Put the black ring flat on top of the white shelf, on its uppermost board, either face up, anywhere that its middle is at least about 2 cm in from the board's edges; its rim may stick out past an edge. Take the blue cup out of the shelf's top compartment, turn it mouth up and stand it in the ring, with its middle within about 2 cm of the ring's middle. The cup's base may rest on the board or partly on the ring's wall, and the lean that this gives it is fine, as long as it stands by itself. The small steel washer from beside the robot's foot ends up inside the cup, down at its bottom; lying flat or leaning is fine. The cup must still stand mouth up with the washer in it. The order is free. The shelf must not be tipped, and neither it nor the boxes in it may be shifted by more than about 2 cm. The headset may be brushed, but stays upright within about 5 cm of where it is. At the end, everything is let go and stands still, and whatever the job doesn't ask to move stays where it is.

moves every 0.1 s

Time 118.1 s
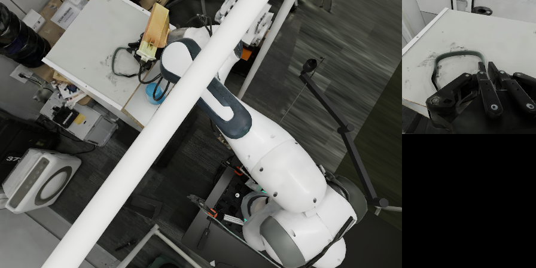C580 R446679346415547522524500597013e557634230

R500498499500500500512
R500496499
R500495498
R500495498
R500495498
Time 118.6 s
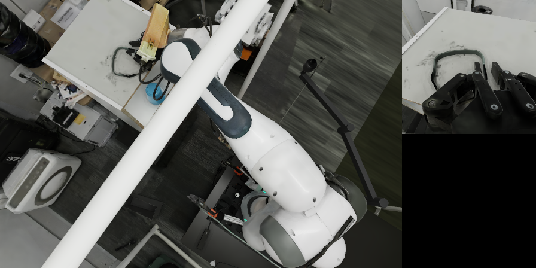C580 R446680346415547521524500597026e556634230

R500496499
R500497499
hold
hold
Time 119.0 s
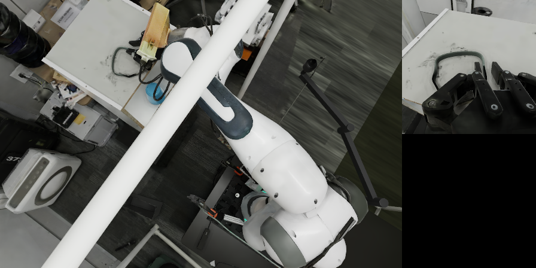C580 R446679346414547522524500597026e557634229

R507489496
R515478492500501500500
R527477484500502501540
R538481476499502502540
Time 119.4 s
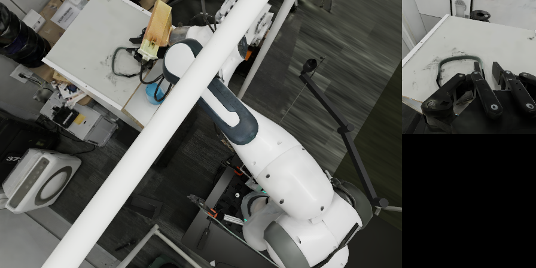C580 R449673345414546524526498597033e559633226

R544490471499503502540
R548499467498503502540
R548504464498503502539
R547507463499503503530
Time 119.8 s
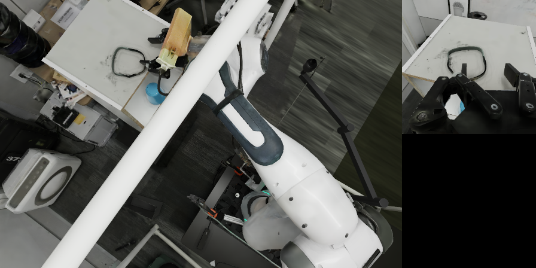C580 R459670339414544526529498596067e566633217

R541519466500503505520
R534531471501503507511
R529540476502503508500
R521548484503503508500
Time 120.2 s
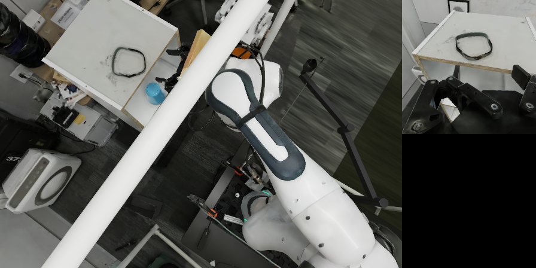C580 R470677331412537529532501595087e574634207

R513550489504502508500
R508551492504502507500
R504551495504502507500
R502551498504502507500
